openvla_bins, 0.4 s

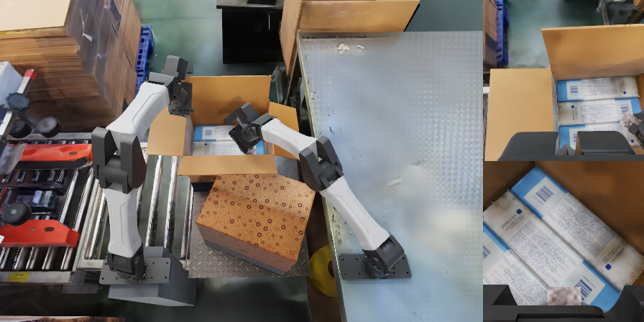R 20 -54 1155, -33 11 94, 72 -61 33, 43. L -192 -157 985, 4 -2 100, 100 1 -4, 0. Camera 1212, 0 -48 -88

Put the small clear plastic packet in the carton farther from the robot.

127 138 144 128 127 127 131 128 128 128 128 128 128 0
